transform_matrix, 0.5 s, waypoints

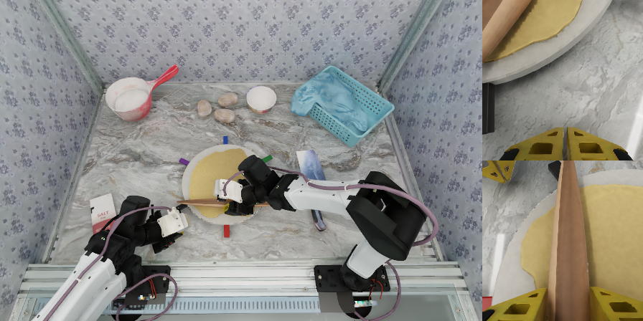R 206 47 59, 7 71 -70, 100 -2 8, 27. L 137 186 28, 36 -55 -75, -91 -40 -14, 0. Camera -113 -3 857, 50 0 -86, 0 -100 -1
right matrix: -0.046 0.996 0.073 0.206 0.708 -0.019 0.706 0.047 0.705 0.084 -0.704 0.059; gripper: 0.027
left matrix: 0.226 -0.907 0.355 0.137 -0.732 -0.398 -0.553 0.186 0.643 -0.135 -0.754 0.028; gripper: 0.000

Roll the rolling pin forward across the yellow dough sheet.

right matrix: -0.049 0.999 0.013 0.205 0.718 0.027 0.696 0.049 0.694 0.043 -0.718 0.052; gripper: 0.042
left matrix: 0.225 -0.907 0.355 0.137 -0.732 -0.398 -0.553 0.186 0.643 -0.135 -0.754 0.029
